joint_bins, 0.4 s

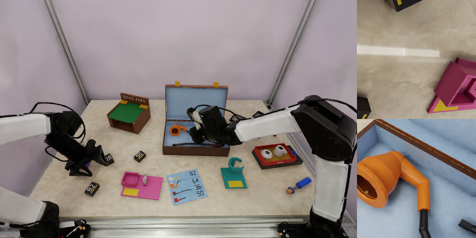R joints 45 113 66 8 12 3, 388 -48 87, 69 41 -60, 55 -83 7, 26. L joints -1 79 46 -58 28 -19, 201 314 82, -2 -47 -88, 30 -85 44, 67. Camera -172 28 638, 76 -1 -65, -1 -100 1

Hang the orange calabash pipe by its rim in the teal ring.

126 159 154 137 139 112 72 140 127 130 115 121 84 194
